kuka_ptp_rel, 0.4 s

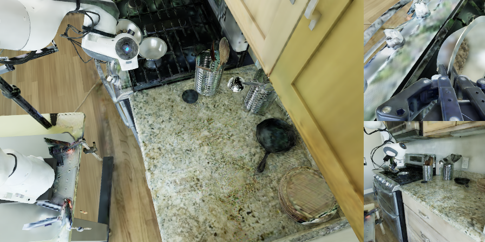R joints 34 12 11 -124 72 139 22, 369 518 152, -20 72 -66, 61 62 49, 7. Camera 561 -267 945, 4 44 -90, 100 -8 1

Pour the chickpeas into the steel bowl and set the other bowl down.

PTP_REL {A1 -0.04, A2 -0.11, A3 -0.01, A4 -0.11, A5 0.02, A6 -0.03, A7 -0.05}
GRIP(0.4)
